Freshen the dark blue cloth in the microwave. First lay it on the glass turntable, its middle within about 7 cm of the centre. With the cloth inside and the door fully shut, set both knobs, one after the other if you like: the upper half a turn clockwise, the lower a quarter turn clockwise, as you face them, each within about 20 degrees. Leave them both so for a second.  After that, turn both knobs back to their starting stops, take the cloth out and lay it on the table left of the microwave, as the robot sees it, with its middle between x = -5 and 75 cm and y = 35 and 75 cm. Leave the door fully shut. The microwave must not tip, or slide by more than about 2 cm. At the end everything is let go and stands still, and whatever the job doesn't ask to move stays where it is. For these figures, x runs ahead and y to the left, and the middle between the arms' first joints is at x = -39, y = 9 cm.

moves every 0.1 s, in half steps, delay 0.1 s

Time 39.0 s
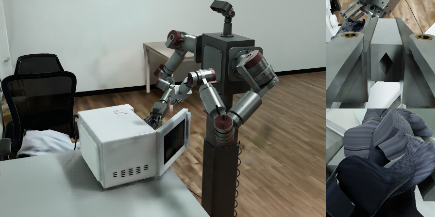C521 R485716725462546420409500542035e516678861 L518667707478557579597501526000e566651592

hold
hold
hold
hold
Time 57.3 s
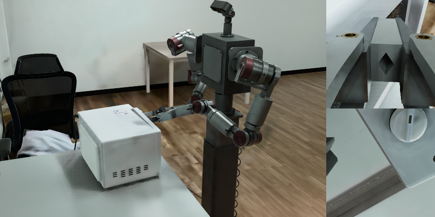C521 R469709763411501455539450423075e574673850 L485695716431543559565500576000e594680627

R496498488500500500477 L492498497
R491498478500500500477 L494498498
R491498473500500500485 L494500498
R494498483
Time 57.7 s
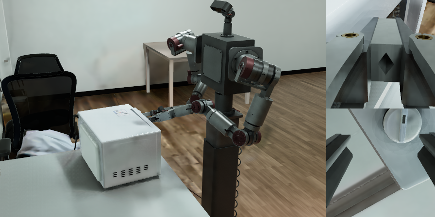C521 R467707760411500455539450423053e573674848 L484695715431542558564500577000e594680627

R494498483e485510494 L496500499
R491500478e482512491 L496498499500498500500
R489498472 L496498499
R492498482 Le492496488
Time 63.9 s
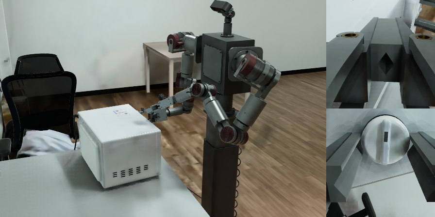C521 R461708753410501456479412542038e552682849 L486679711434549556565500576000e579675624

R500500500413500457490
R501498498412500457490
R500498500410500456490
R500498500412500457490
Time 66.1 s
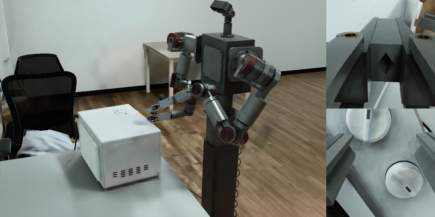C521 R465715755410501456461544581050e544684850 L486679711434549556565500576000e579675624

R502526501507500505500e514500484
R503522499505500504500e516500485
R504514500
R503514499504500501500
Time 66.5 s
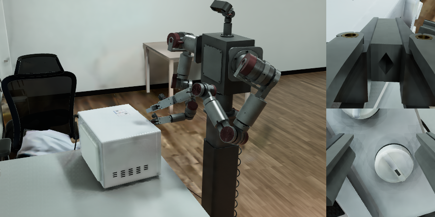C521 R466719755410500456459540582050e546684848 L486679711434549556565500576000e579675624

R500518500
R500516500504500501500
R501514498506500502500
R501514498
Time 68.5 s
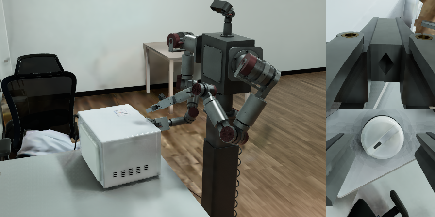C521 R465725754410500455477413545050e554683841 L486679711434549556565500576000e579675624

R493500495
R494500498
R496500499
R496500499
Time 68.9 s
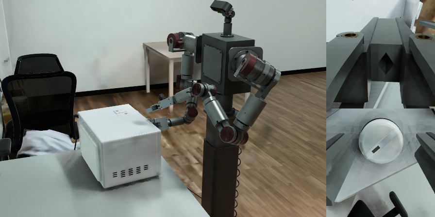C521 R464725754411500455478413545050e554683840 L486679711434549556565500576000e579675624

R494500498
R494500498
R497500497
R497500497
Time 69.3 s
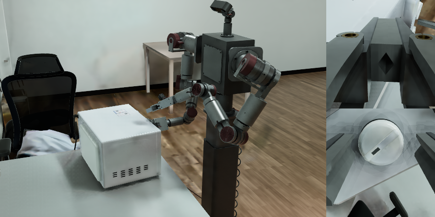C521 R463725753411500455478413545050e553683840 L486679711434549556565500576000e579675624

R494500498
R494500498
R496500499
R496500499
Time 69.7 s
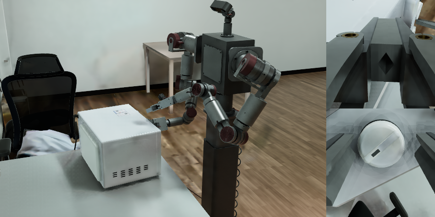C521 R462725753411500455478413545050e553683839 L486679711434549556565500576000e579675624

R496500499500500500460e487504500
R498500499500500500460e489502500
R501498498498500499462
R500498500500500500465
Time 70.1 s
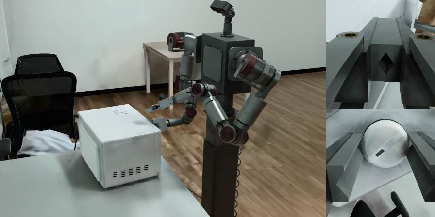C521 R462725752410501455477413544036e552683839 L486679711434549556565500576000e579675624

R500500500500500500465
R500500500500500500465
R500500500460500481490
R500500500419500459490
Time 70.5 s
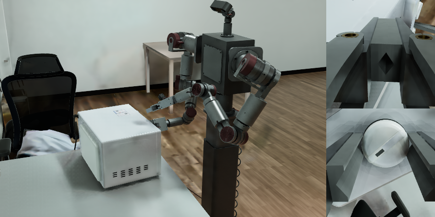C521 R462726752410501456471423556036e551684840 L486679711434549556565500576000e579675624

R498500499412500457490
R498500499412500457490
R498498499413500457490
R498498499412500455490
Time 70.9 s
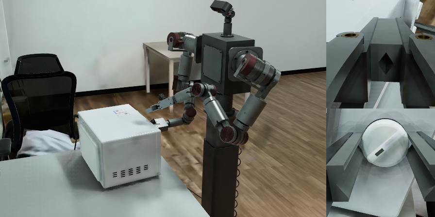C521 R462725752410501455456489589036e547684841 L486679711434549556565500576000e579675624

R500498500412500455490
R500500500412500457490
R498500499453500478514
R498496499492500497512
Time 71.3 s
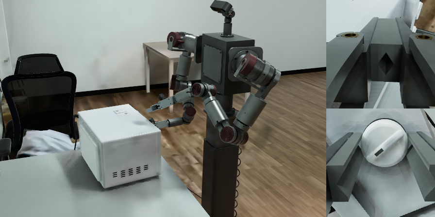C521 R462725752410501455462551577036e544685842 L486679711434549556565500576000e579675624

R500498500500500500510
hold
hold
hold
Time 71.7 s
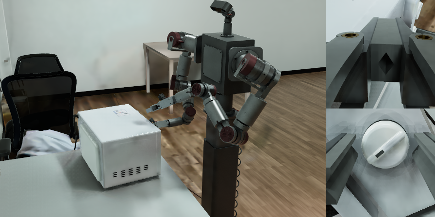C521 R462725752411501455462550577046e543685841 L486679711434549556565500576000e579675624

hold
hold
hold
hold
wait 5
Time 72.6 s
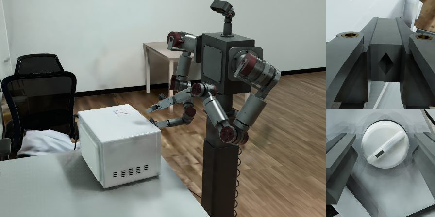C521 R462725752411501455462550577046e543685841 L486679711434549556565500576000e579675624

hold
hold
hold
hold
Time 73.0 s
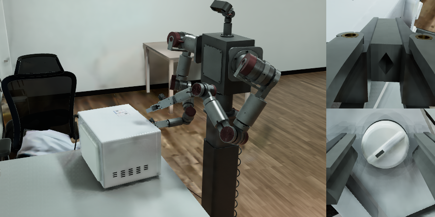C521 R462725752411501455462550577046e543685841 L486679711434549556565500576000e579675624

hold
hold
R500500500500500500460
R498500499500500500460
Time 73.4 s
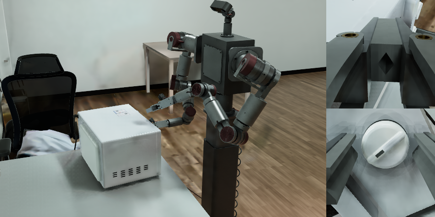C521 R462725753410501456462551577037e543685841 L486679711434549556565500576000e579675624

R500500500500500500465
R500500500500500500465
R500500500500500500465
R500500500542500520490
R500500500583500541490
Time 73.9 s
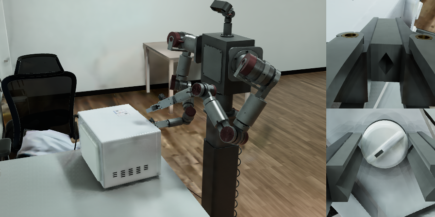C521 R462725752411501455460543581037e544685841 L486679711434549556565500576000e579675624

R502502501590500546490
R500500500590500546490
R500500500590500544490
R499500502592502545490
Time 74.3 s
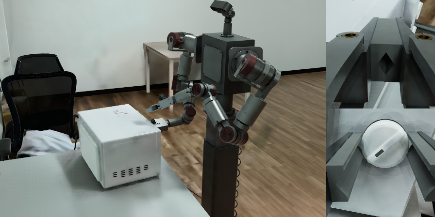C521 R462725752411501455457466584036e547684841 L486679711434549556565500576000e579675624

R502500501590500546490
R502500501590500546490
R500500500550500525515
R499500502509502503515
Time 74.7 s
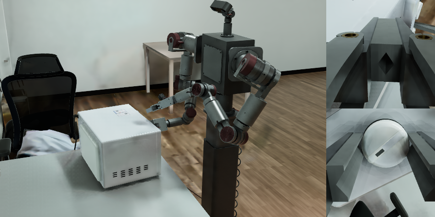C521 R462726752411501455479411541036e551684840 L486679711434549556565500576000e579675624

R499502502502500501514
hold
hold
hold
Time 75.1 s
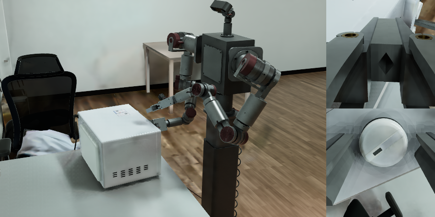C521 R461725753410500456480411540049e552683839 L486679711434549556565500576000e579675624

hold
R511496504498500499500
R520490510
R522492510496500499500
R516458508488500493500
R513420505479500488500
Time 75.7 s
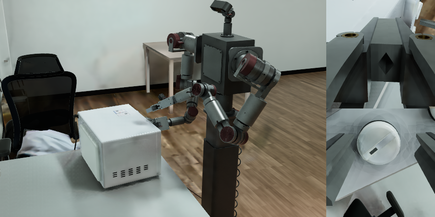C521 R465720753411500455478414545050e555682843 L486679711434549556565500576000e579675624

R508424507479500488500
R504442506483500489500
R502472505455500477500
R501494503425500461500
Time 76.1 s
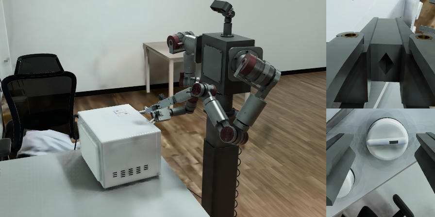C521 R466707754410500455470426560050e559680849 L486679711434549556565500576000e579675624

R498500499419500459500
R498500499419500459500
R498498499419500459500
R500498500421500460500
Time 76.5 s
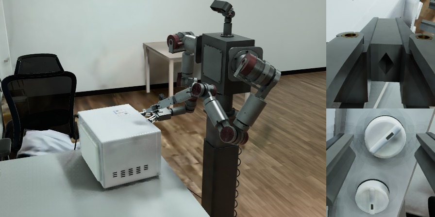C521 R466708754410501456456495589050e554681851 L486679711434549556565500576000e579675624

R500500500421500460500
R498500499419500459500
R497498501456500480500
R498498499492500497500
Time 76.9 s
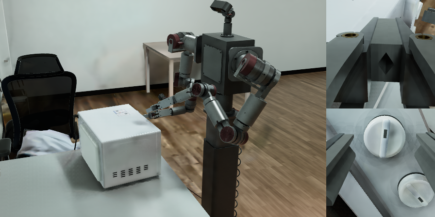C521 R466707754411501455462550577050e550682852 L486679711434549556565500576000e579675624

hold
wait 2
R492500497
R487500495
R487500495
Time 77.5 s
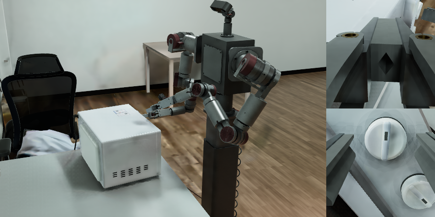C521 R465707753411501455462551577050e549682852 L486679711434549556565500576000e579675624

R488500493
R488500493
R489500494
R491500497
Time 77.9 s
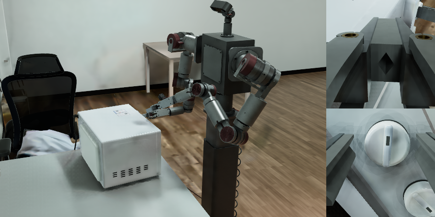C521 R463707752411501455462551577050e548683851 L486679711434549556565500576000e579675624

R494500498501500503460
R498500499501500503460
R501500498500500500463
R500500500500500500465
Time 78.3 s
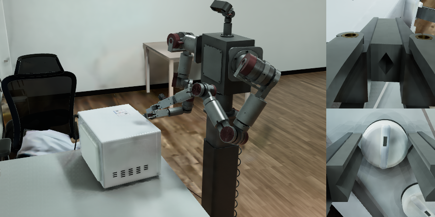C521 R462707752411500455461550578037e547683851 L486679711434549556565500576000e579675624

R500500500500500500465
R500500500500500500465
R500500500540500519490
R500500500581500541490
R500500500590500546490
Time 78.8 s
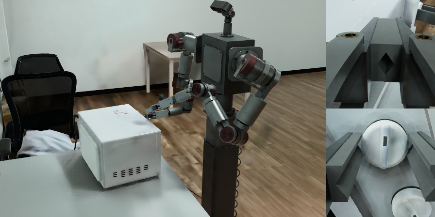C521 R462707752411500455457526586037e549683851 L486679711434549556565500576000e579675624

R502500501590500546490
R502500501590500544490
R502502501590502544490
R502502501588502543490
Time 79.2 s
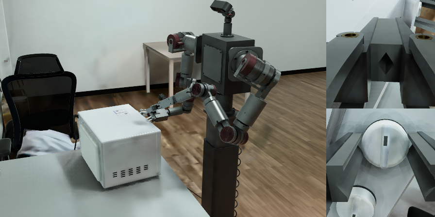C521 R462708752411500455464440572037e555681849 L486679711434549556565500576000e579675624

R500500500588500545490
R499500502590500544490
R502500501590500544490
R502500501588500543490
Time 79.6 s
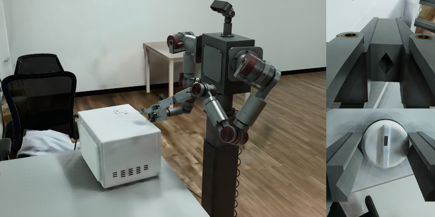C521 R462708752411501455489403521036e560680847 L486679711434549556565500576000e579675624

R500500500590500546490
R500502500591500547490
R502500501590500544490
R502500501588500543490
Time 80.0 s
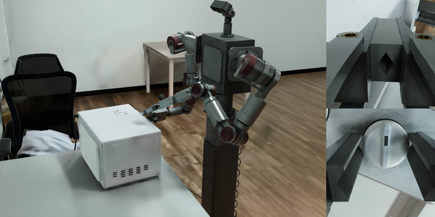C521 R462708752411500455528421445036e567678842 L486679711434549556565500576000e579675624

R502502501590500546490
R500500500550502525515
R500500500508502503515
R500500500500500500514e493504506
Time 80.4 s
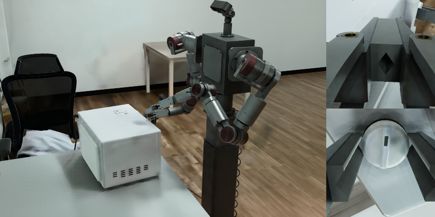C521 R462708752411501455540455420047e571676839 L486679711434549556565500576000e579675624

Re492504510
hold
hold
hold
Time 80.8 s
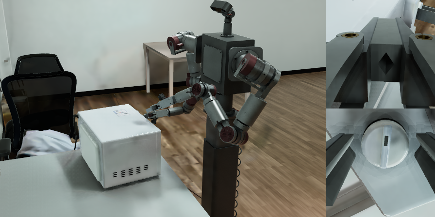C521 R462707752410500456540455420049e570676840 L486679711434549556565500576000e579675624

R504500501
R507500505
R507500505
R507502505
R508500503
R506500502
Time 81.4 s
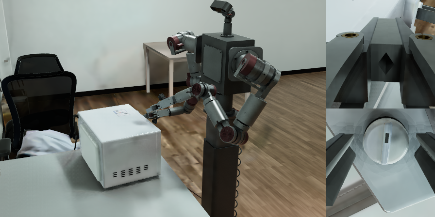C521 R463707753410500456539455420050e571676841 L486679711434549556565500576000e579675624

R504500501e489504513
R504500501e488506515
R503500503
R505500504
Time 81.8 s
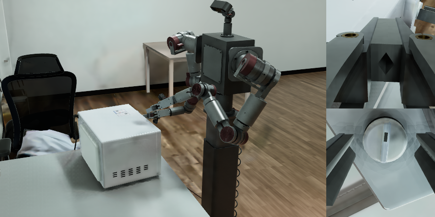C521 R464707754410500456539455420050e570676842 L486679711434549556565500576000e579675624

R506500502
R504502501
R503502503
R506500502
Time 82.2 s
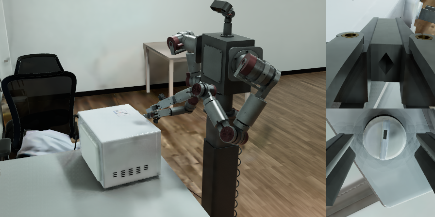C521 R465707754410500456539455420050e570676843 L486679711434549556565500576000e579675624

R506500502
R504500501e490504511
R503500503e489506513
R501500503458500480500
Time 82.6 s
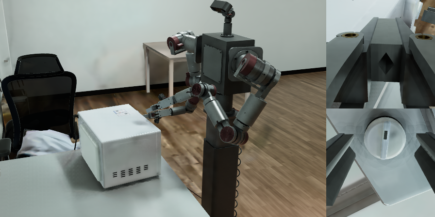C521 R466707754410501456539455420050e569676844 L486679711434549556565500576000e579675624

R502502501417500459500
R498500499409500453500
R498500499409500453500
R499500502408500455500
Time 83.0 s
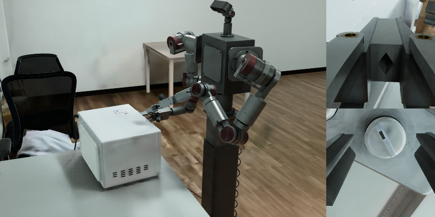C521 R466708754410501456513405471050e563679848 L486679711434549556565500576000e579675624

R497500501408500455500
R498500499408500455500
R498500499408500455500
R498500499410498456500
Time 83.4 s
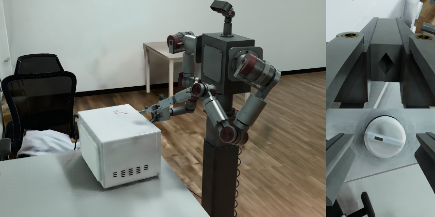C521 R466708755410500456483408534050e557680851 L486679711434549556565500576000e579675624

R498500499410498454500
R497500501410500454500
R499500502409500453500
R500500500450500475500
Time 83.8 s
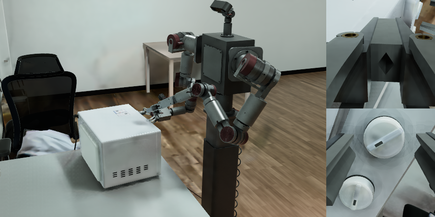C521 R466707754410501455457474586050e551682852 L486679711434549556565500576000e579675624

R498500499492500497500
hold
hold
hold
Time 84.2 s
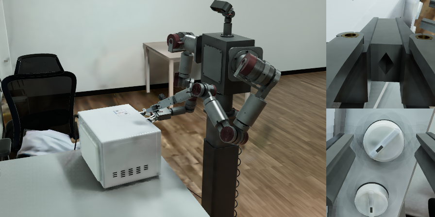C521 R466707754411500455457478587050e550682852 L486679711434549556565500576000e578674623

hold
R505506493500500494500 L495498496496508499500
R509510486499498487500 L489498494495516496500
R513514483498498482500 L484494492495518496500
R515516482499498480500 L483494489495520496500
R517516478497498480500 L483492489495520496500
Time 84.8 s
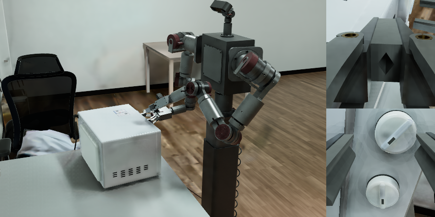C521 R468710751412510454453482587050e552682853 L485679710444554563575501566000e571669618

R509512486497498486500 L488492493497512497500
R509510486497498486500 L489494494496508499500
R513514483498498482500 L493496495496510499500
R516516480497498480500 L491496495497510497500
